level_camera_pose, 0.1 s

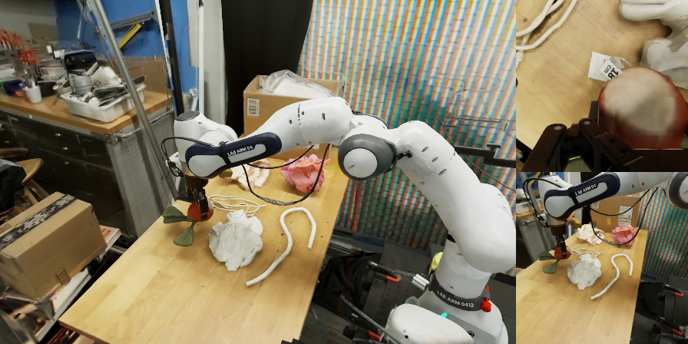R -190 702 866, 0 100 0, 36 0 -93, 69. Camera 784, 0 54 84, 100 0 0
R453676467500600500536500407069

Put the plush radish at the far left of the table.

R453673466501600500535499406029
